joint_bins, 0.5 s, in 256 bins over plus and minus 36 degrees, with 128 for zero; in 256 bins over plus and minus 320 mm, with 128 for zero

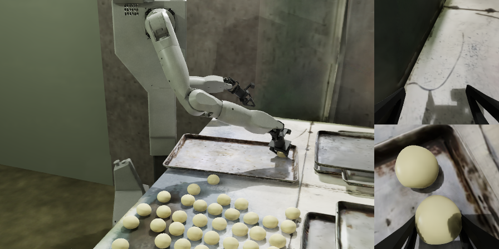R joints -22 -30 30 58 1 -23 45, 647 -286 17, 33 40 -85, 76 -65 -1, 54. L joints -6 10 0 -97 0 40 1, 592 290 132, 77 6 -63, -4 -99 -14, 89. Torso joints -100. Base. Camera 62 -2170 881, 4 94 -34, 100 -4 0

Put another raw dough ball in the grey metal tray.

127 129 128 127 128 129 127 250 128 128 128 128 128 128 128 253 128 128 128 128
